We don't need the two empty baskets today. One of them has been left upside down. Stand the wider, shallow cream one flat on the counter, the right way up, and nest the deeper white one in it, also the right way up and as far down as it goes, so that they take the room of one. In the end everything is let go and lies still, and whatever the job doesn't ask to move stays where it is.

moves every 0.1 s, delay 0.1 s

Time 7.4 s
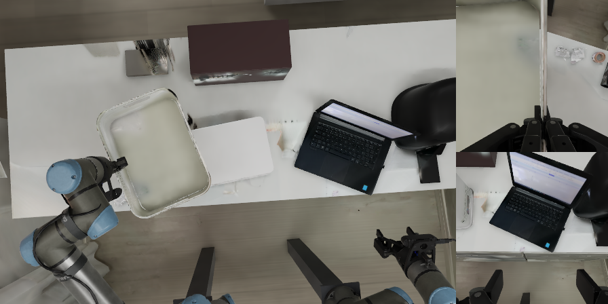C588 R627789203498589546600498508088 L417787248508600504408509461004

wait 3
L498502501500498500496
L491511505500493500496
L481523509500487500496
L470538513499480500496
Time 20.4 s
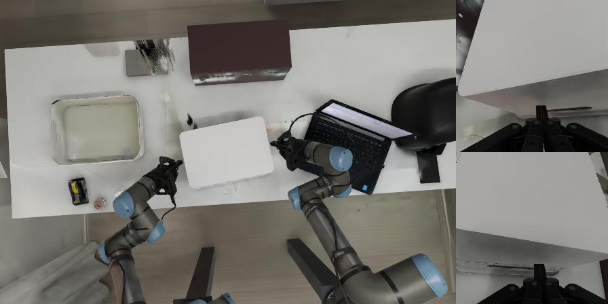C588 R544860273435573521481457588000 L456859254550573546518543411000

R499503500 L502504499
R499502499 L503504499
R499502499 L503504499
R498503499 L504504499
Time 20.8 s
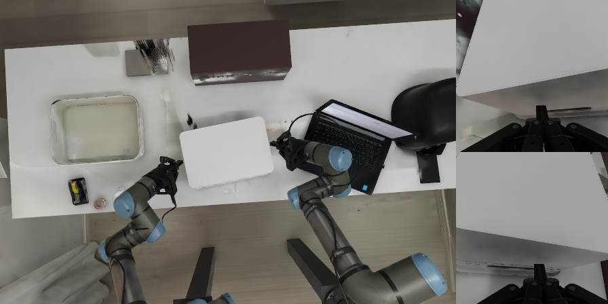C588 R544861273435573521481457588000 L456860255550573546518543411000

R498502500 L503504499
R497502500 L504503500
R497501499 L503502500
R498501500 L503502499
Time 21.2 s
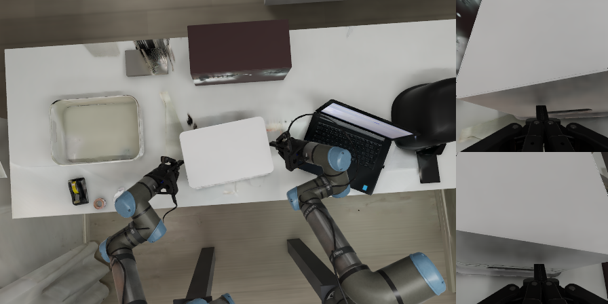C588 R543861272435573521481457588000 L457861255550573546518542411000

R499501500 L502502499
R499501500 L503501499
R498501500 L503501500
R498501499 L503502499
L502501499
